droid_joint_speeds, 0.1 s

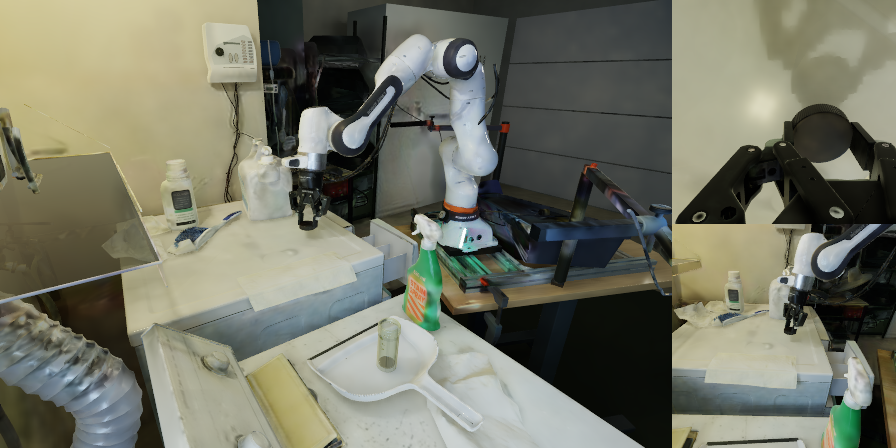R joints 6 7 5 -126 11 142 -51, 567 134 51, 11 14 -98, -80 60 0, 50. Camera 618 1159 482, -12 -91 -39, -99 14 -1

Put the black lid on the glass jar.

[-0.01, 0.00, 0.01, 0.00, 0.00, 0.00, 0.00, 0.88]
